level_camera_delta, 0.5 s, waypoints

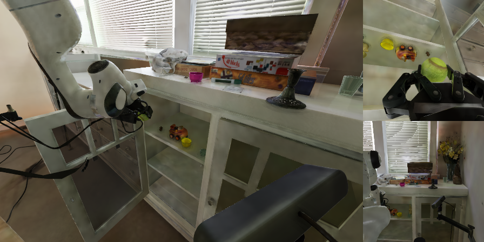R -180 326 690, 21 76 61, -94 -1 34, 64. Camera 136, 1 46 89, 100 -3 0

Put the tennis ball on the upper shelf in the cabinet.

R527626604511499495460
